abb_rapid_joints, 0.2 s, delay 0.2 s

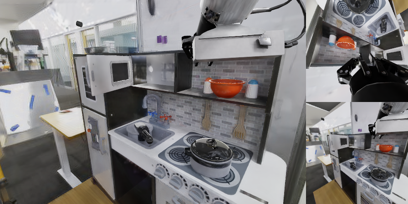R joints -13 18 -31 -105 74 113 -114, 625 -308 399, 70 45 -55, -56 83 -3, 33. Camera 196 -467 405, 75 60 -27, 62 -78 -2
MoveAbsJ [-13.4,18.5,-31.1,-105.1,73.8,113.3,-113.8], vmax, fine, tool0;
g_MoveTo 33.4;

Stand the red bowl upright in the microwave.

MoveAbsJ [-23.3,34.7,-28.4,-87.4,79.4,99.2,-125.0], vmax, fine, tool0;
g_MoveTo 34.1;
